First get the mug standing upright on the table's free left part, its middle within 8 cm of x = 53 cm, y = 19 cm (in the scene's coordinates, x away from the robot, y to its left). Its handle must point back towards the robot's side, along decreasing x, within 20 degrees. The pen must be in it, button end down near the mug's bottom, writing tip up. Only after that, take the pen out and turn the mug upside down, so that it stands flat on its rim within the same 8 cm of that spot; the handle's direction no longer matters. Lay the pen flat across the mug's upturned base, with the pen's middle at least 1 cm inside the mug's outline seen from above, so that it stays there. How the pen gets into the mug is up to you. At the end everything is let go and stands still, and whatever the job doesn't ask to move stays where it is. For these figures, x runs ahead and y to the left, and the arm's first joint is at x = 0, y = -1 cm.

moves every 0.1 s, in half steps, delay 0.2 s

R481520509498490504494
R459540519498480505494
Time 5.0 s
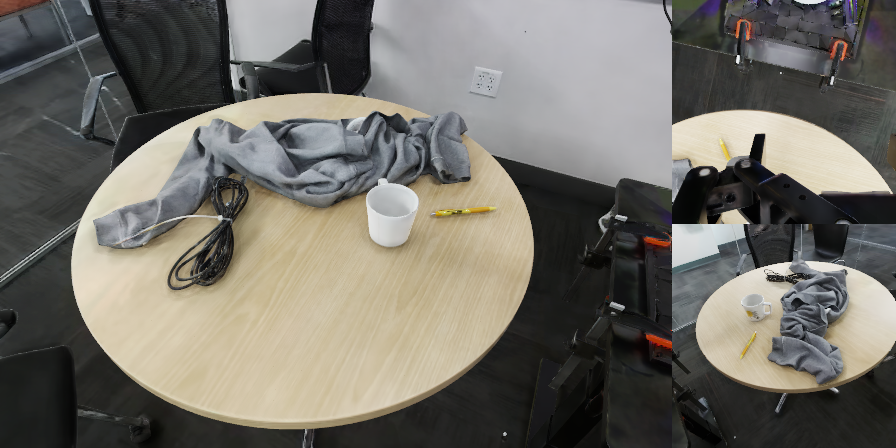C544 R590548357522598497474502403088e688469322

R442558527497470507495
R435568535497466507494
R431572538497464507494
R432570540497462507494
R432570540497462507493
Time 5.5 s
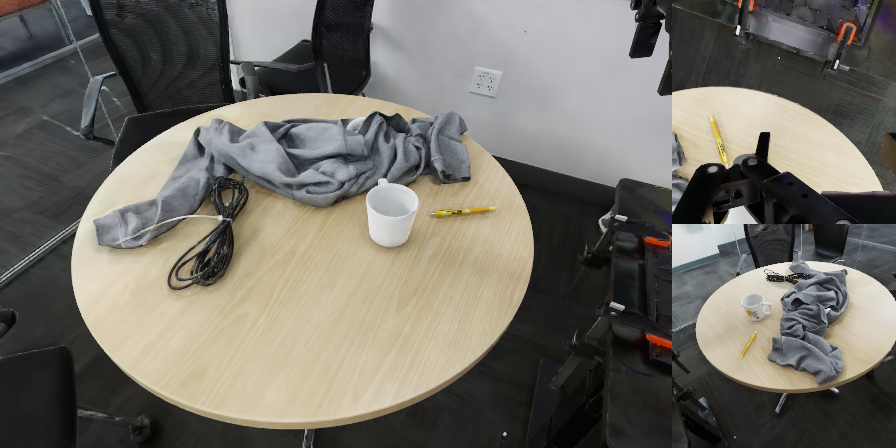C544 R582555359517599498487500401080e683467325

R431570542499462508495
R432568540499462506495
R430568539501462507494
R430568541501460507494
R428566540501462507494
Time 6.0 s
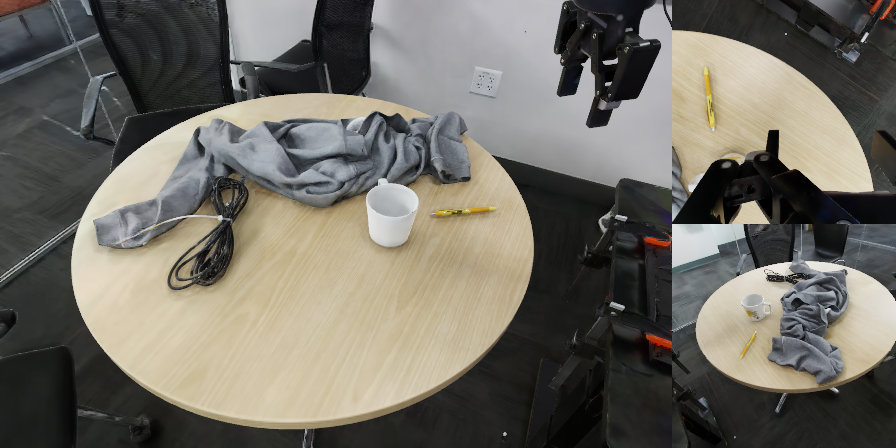C544 R570568365511599499509498400070e671463331

R427566542501462507494
R424566543501462507494
R423564545501462507495
R422566544504460506494
R419566545504460506494
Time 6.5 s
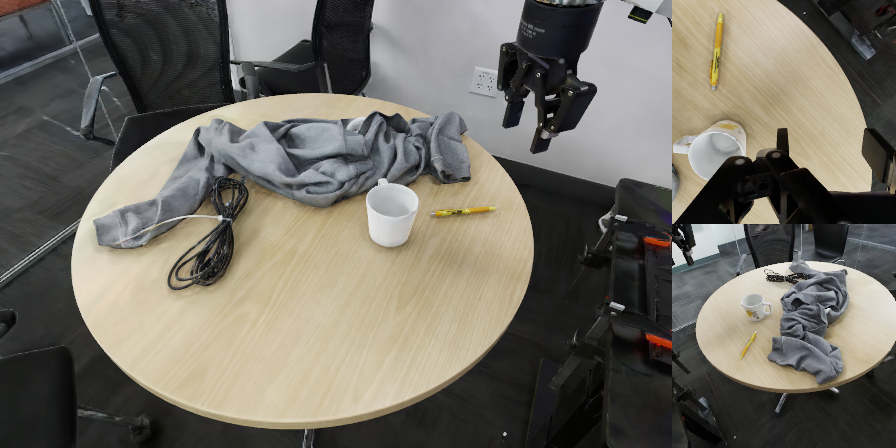C544 R560580370506600501529499404058e658461336

R420566543504460506495
R419568545506462507495
R419570545506462507495
R422568544506462507495
R424574543506460507500
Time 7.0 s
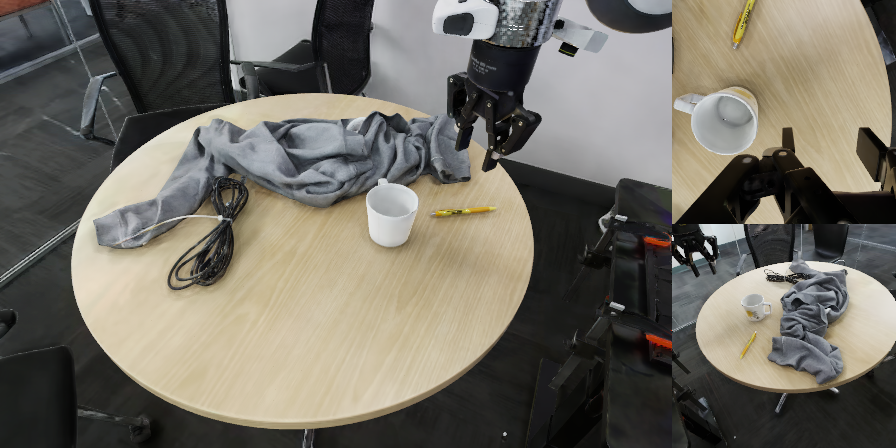C544 R546593376500600503552502415049e640462342

R428576540506460507500
R436574537506464507500
R451556531504474506500
R463550525502478505500
R472542523502480505500
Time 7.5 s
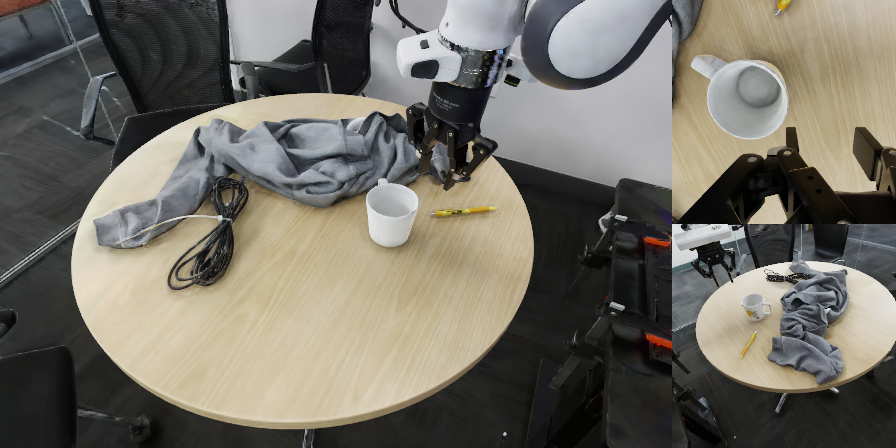C544 R536606381495600505570507429046e625467347

R477538518502482505500
R478536515502484505500
R480530511502486505500
R480526511502488505500
R483522510502488505500
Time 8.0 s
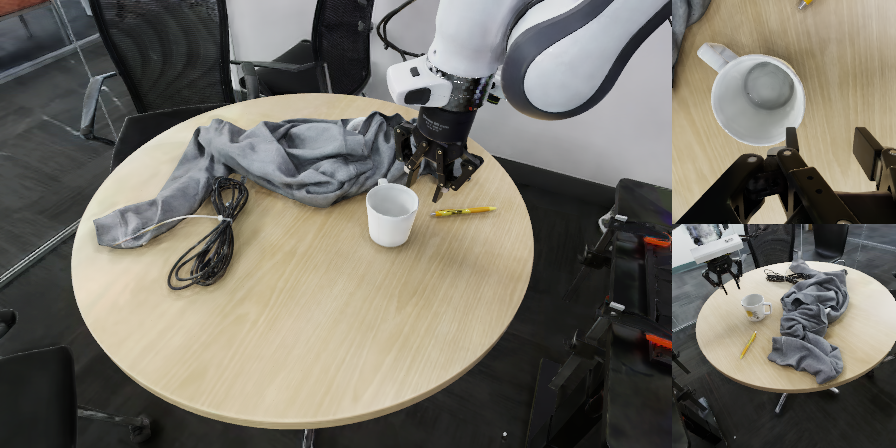C544 R533614383493600506577509437046e618471349

R483520510500490504500
R483520510501490503500
R484518511501490503500
R483512510501492503500
R484508511500494504500
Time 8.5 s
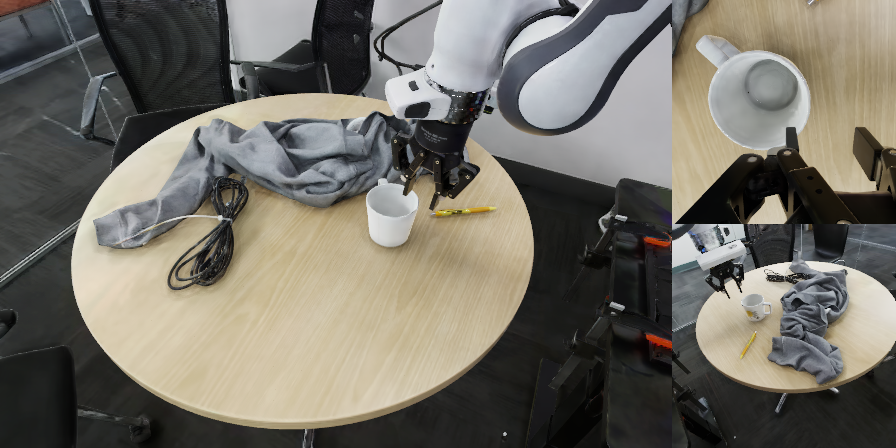C544 R532618383492599507580510440046e615473350

R484504511
R487502510
R488500508
R488500508
R489500506
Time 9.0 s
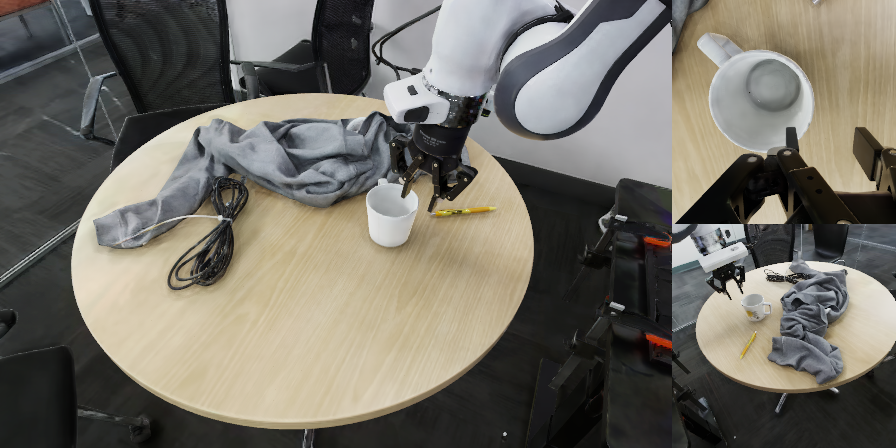C544 R532619384491599507581511442046e614473351

R491502505
R495502502
hold
hold
hold
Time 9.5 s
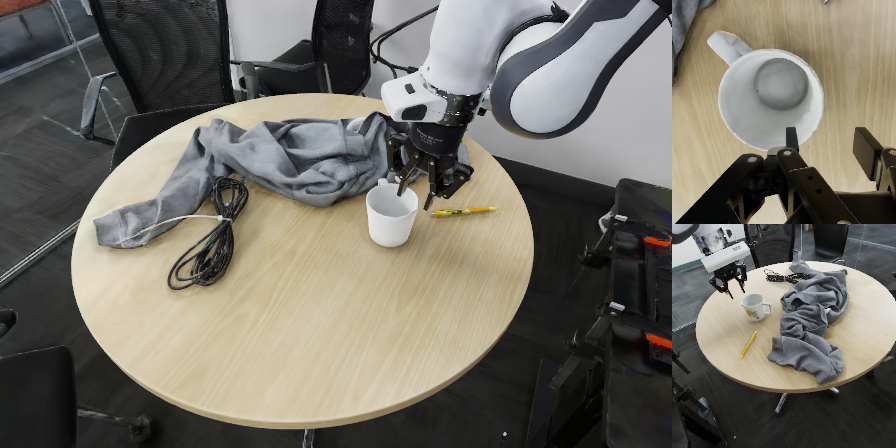C544 R530620385490599507582512443046e613474352

hold
hold
R509520510
R515544522
R514564523
R511576520
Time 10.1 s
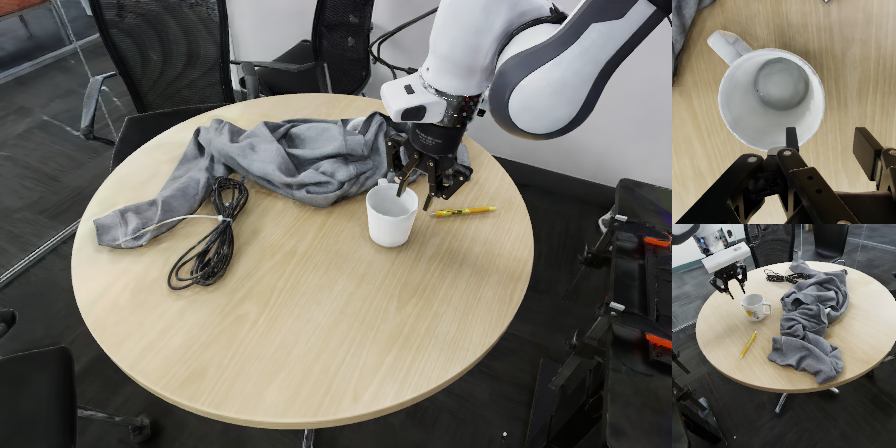C544 R530620385490599507581512443046e612475352

R502570510
R494558504
R490536502
R491518500
R495504502500500500460
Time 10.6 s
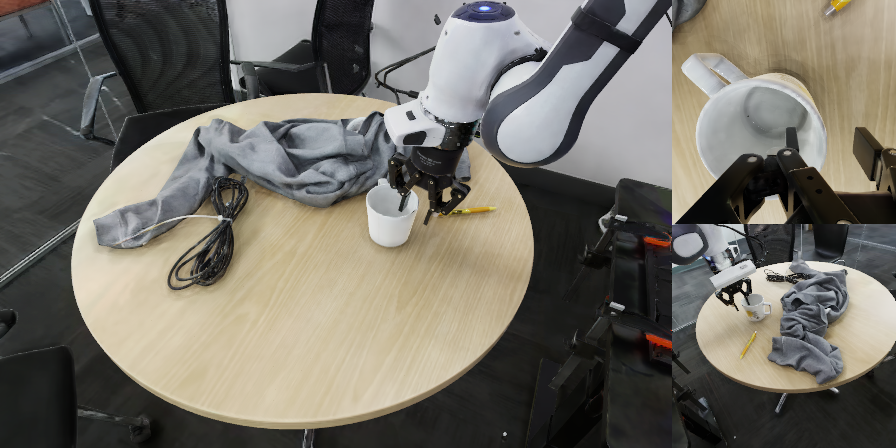C544 R532632388490599506581512443046e606480356

R497498501500500500460
R497498501500500500460
R500498500500500500466
R500498500500500500476
R502498501500500500486
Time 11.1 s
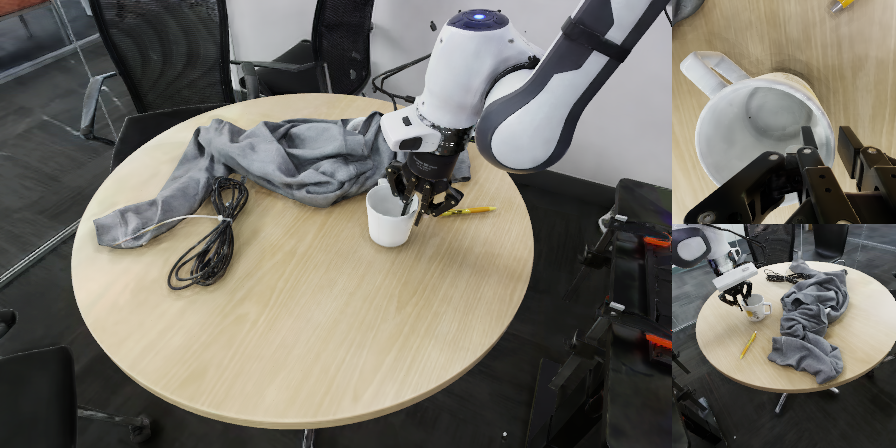C544 R531634388490599507581512443024e604482357

R503500499501500498492
R503500499501500498492
R503500499501500498492
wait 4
R499472488501510498492
R494444478501520498492
R487436464501534498492
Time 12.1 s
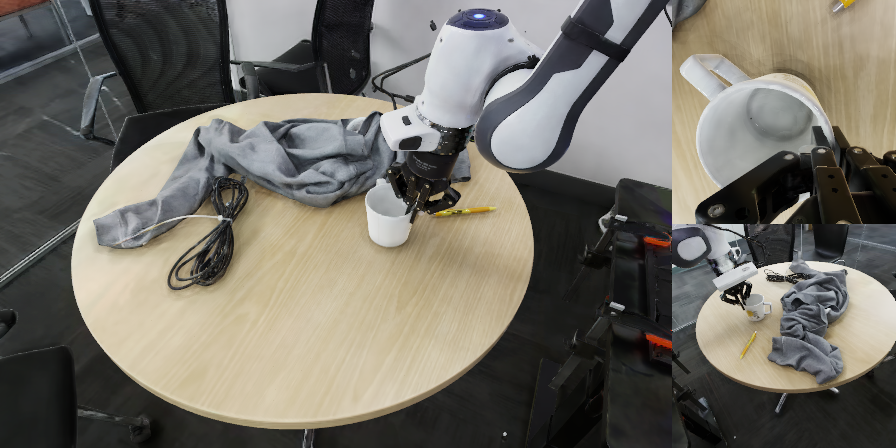C544 R531634388490599507581512443008e604481356

R481432454502544501492
R476440450501552503492
R476450450501556503492
R479460454501558503492
R477466457501558503492
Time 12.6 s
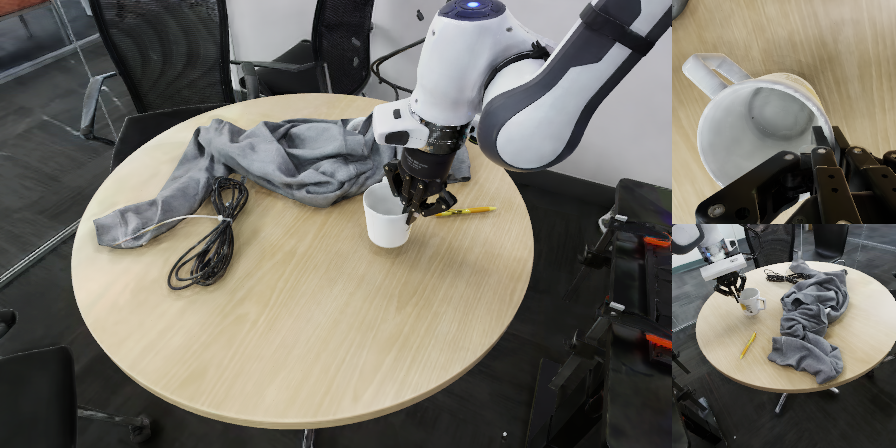C544 R528627380493599509568511427008e606478349

R474470460502558501492
R473472462502558501492
R470474463502558501492
R468478464501558503492
R465482465501558503492
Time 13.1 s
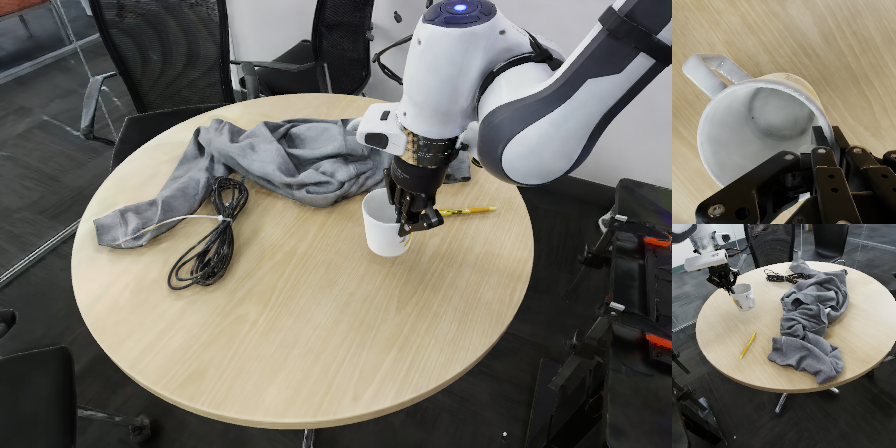C544 R524624371496599511539512409008e605478341

R464488467502558501492
R463492469502560501492
R462496468502560501492
R461498470502560501492
R461498470500558500492
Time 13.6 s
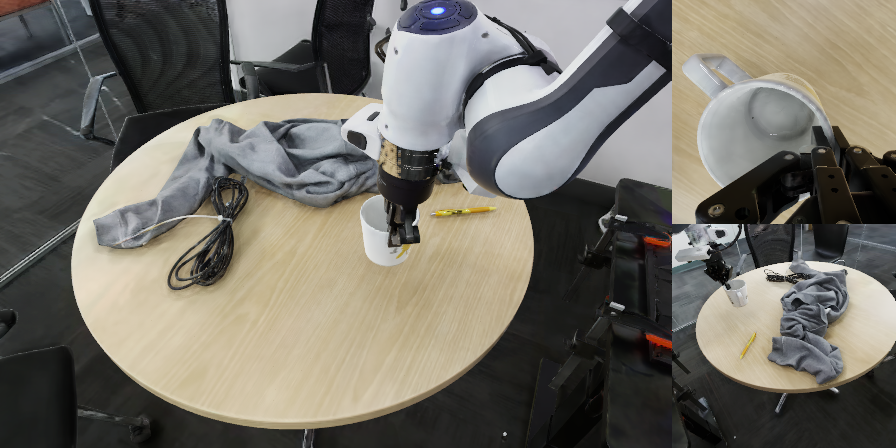C544 R519621362500599513506513401008e604478335

R460498472500558500492
R461498474502558501492
R461498474502560501492
R463500475503560499492
R463500475501560498492
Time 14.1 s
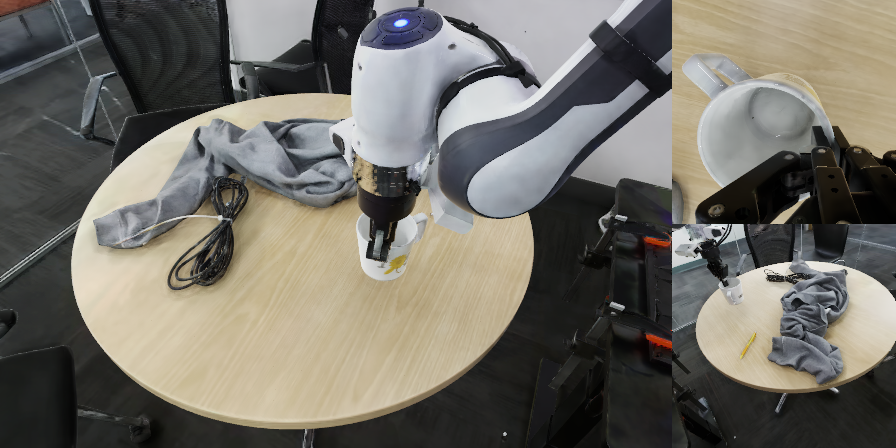C544 R514621355504599512472513405008e601481330

R462500477501560498492
R461502479503558499492
R463502479503558499492
R466504478503558499493
R468504479501560498492
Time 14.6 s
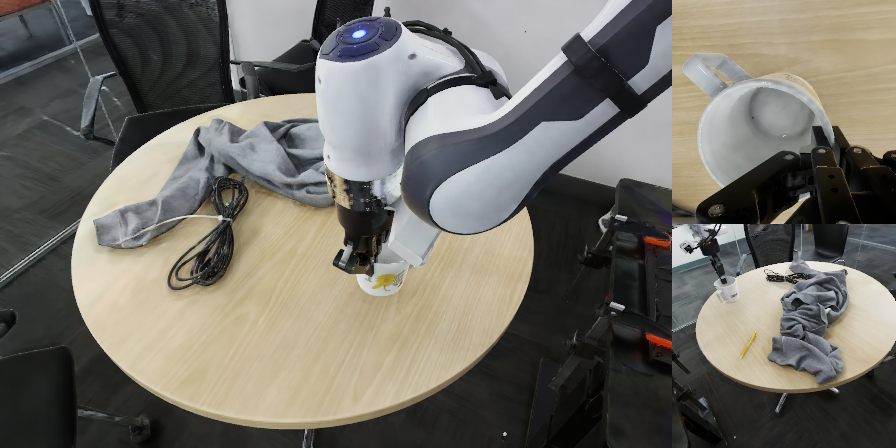C544 R509622350508599511444513418008e597485326

R468506479501560498492
R469506482501560498492
R469508482503558499492
R470510483503558499492
R477508488501542498492
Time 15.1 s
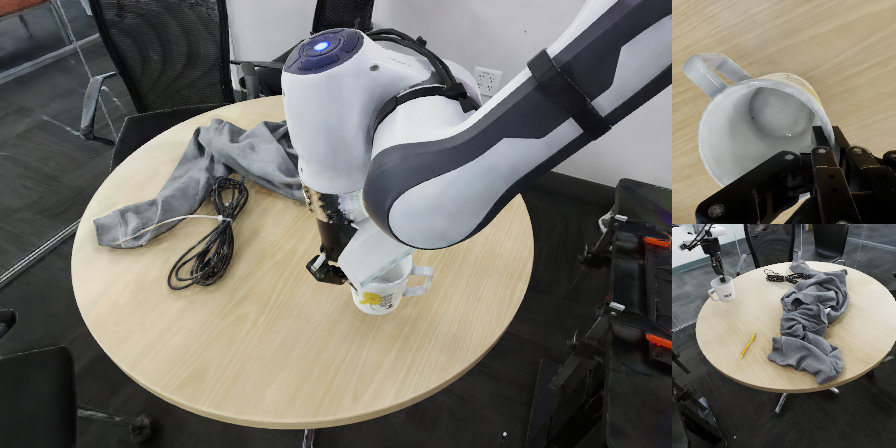C544 R504623344512599507418514445008e593490323

R482510492501534498492
R486512498501528498492
R487512499501526498492
R488512497501524498492
R488512497501524498492
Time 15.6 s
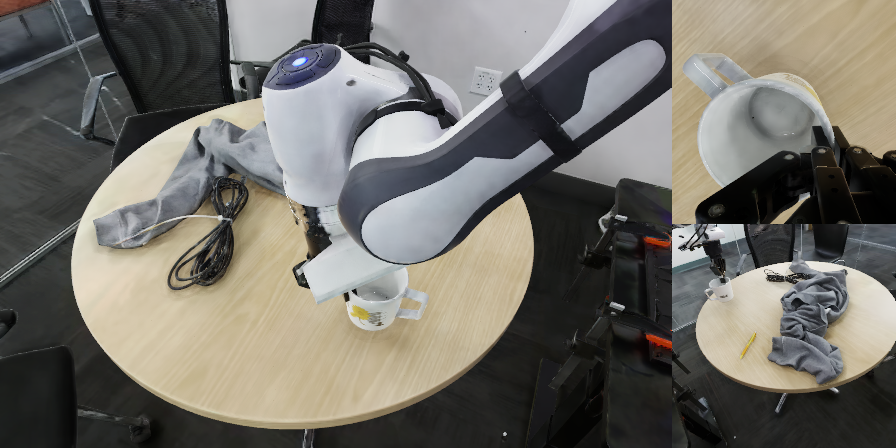C544 R502626341513599505408514464008e591494321

R489512495501524498492
R490508498499518497492
R491502500499514497493
R492498503498510499492
R492494503500508500492
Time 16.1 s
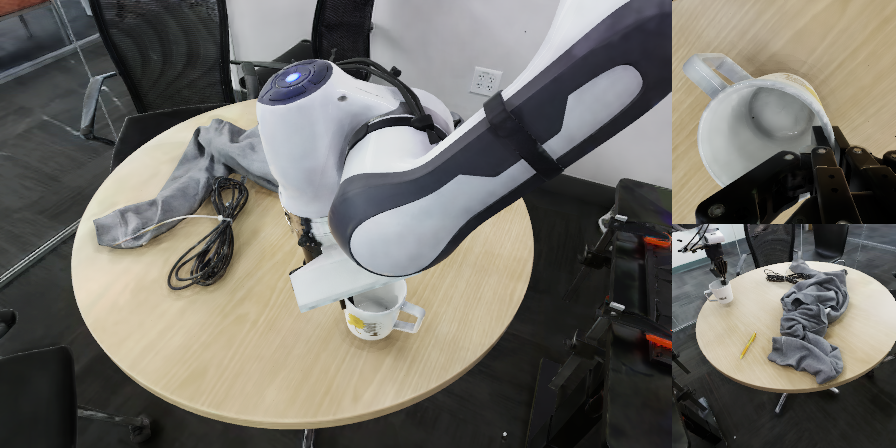C544 R501629340514599504405515474008e589496320

R494494504500508500492
R495494502500508500492
R497496503499506497492
hold
hold
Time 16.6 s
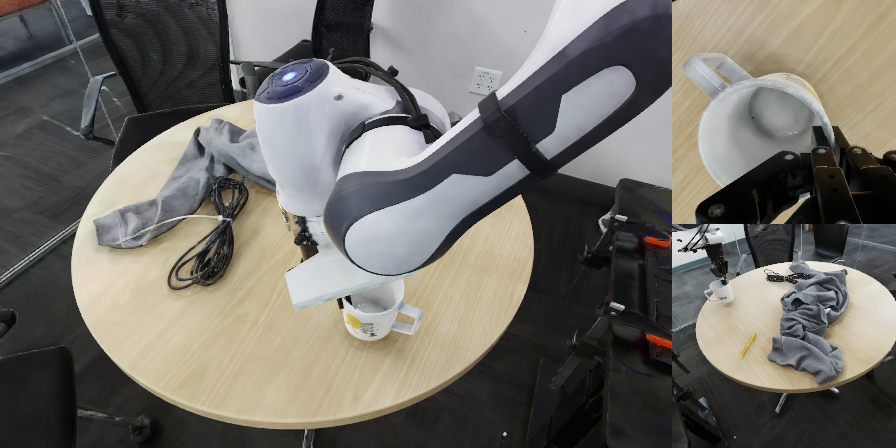C544 R500629341514599504404515476008e589497320

hold
hold
hold
hold
hold
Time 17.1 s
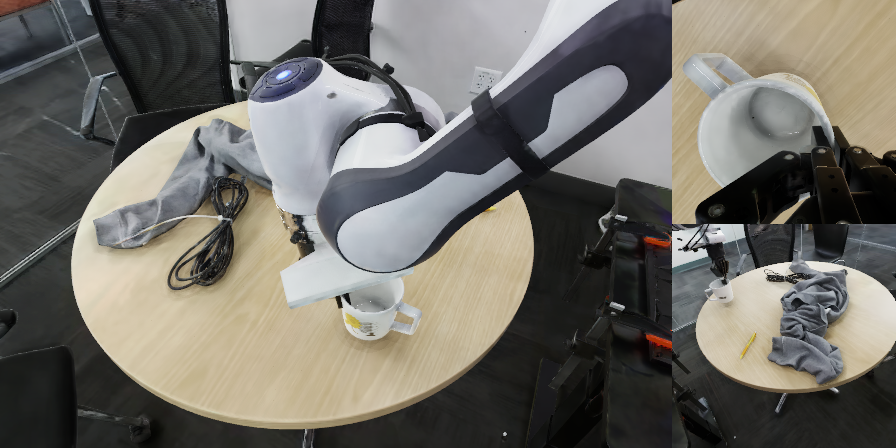C544 R500629341515599503404516478008e588498320

hold
R500512500
R500528500
R500532500
R498534499
R494524499
R492516499
R490508498499498506529
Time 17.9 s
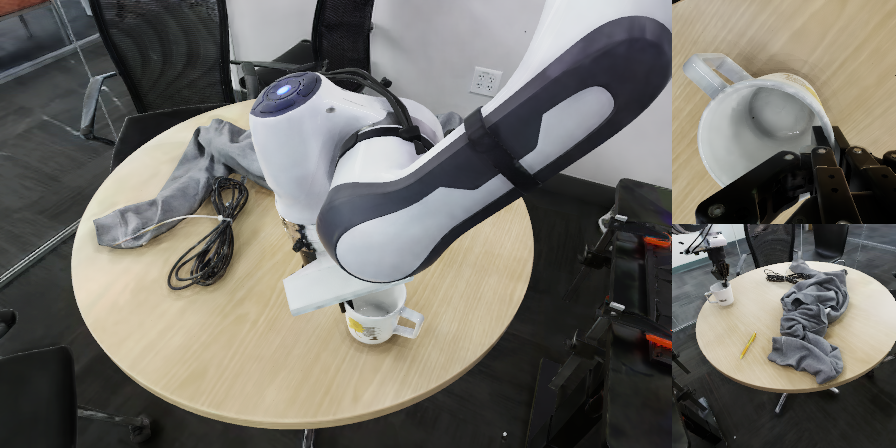C544 R501632341517598504404517478008e587499320

R490504498499498506528
R490502498499498506528
R492502499498498505519
R496504498498500504509
R501504498
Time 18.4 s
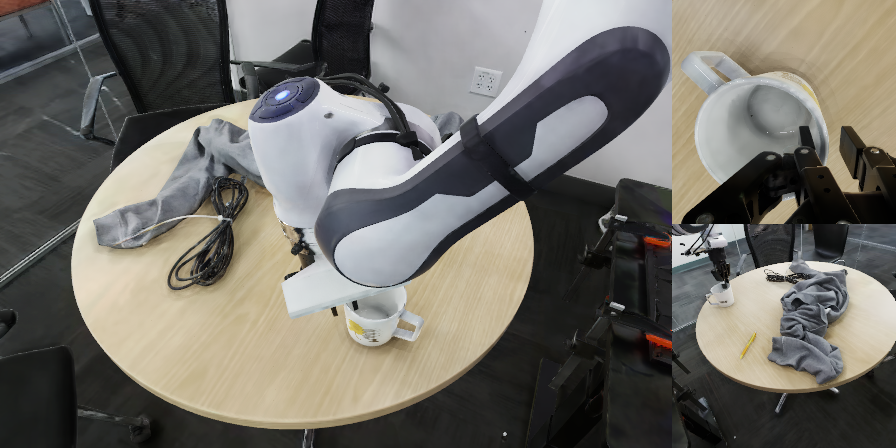C544 R500633341516599504404517478027e586500320

R499472497
R497440497
R517428516497488503500
R543426536496480505500
R567438551497474503500
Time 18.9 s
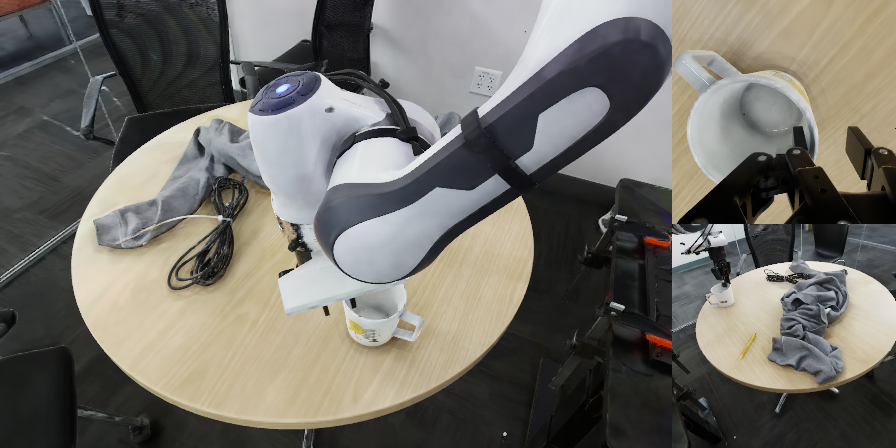C544 R499632341514599503404514478036e587500320

R585452566498468505500
R593462567499464506500
R599468568499462508500
R580474546500470504500
R580476546499470506500
